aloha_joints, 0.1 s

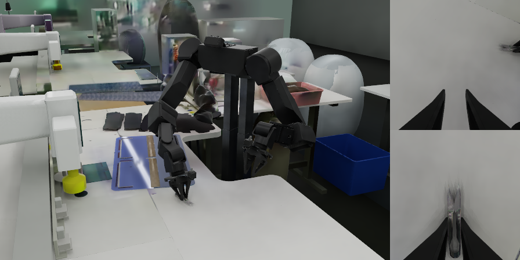R joints -48 -8 64 -43 -31 33 54, 579 148 14, 8 36 -93, 99 -17 1, 18. L joints -10 -27 16 119 31 0 -77, 447 365 143, 58 0 -82, 0 -100 0, 30. Torso joints 20. Base. Camera 1586 1075 794, -71 -61 -34, -65 76 0
[-0.175, -0.473, 0.279, 2.068, 0.547, 0.007, -1.348, 0.30, -0.841, -0.134, 1.113, -0.753, -0.546, 0.577, 0.942, 0.18, 0.020, 0.000, 0.000, 0.000]

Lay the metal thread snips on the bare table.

[-0.175, -0.473, 0.279, 2.068, 0.547, 0.007, -1.348, 0.30, -0.838, -0.134, 1.112, -0.742, -0.550, 0.573, 0.948, 0.13, 0.020, 0.000, 0.000, 0.000]
